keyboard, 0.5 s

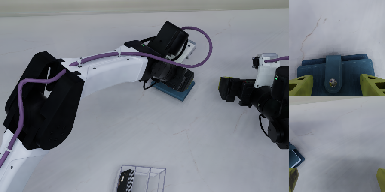R 256 627 496, -22 42 88, 97 16 16, 95. L 88 673 549, 37 79 48, 79 0 -61, 59. Camera 710, 0 82 58, 100 0 0

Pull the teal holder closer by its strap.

L> f12 w1
